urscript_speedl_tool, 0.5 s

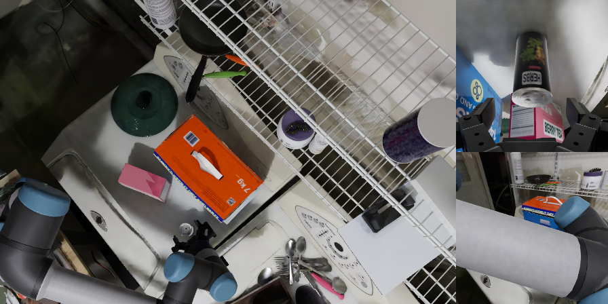R -131 1344 52, -42 73 54, -79 -1 -61, 72. Camera 1448, 0 97 23, 100 0 0

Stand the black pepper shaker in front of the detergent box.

speedl(in_tool([-0.107, 0.031, -0.064, -0.01, 1.07, 0.00]), a=5)
rq_move(39)
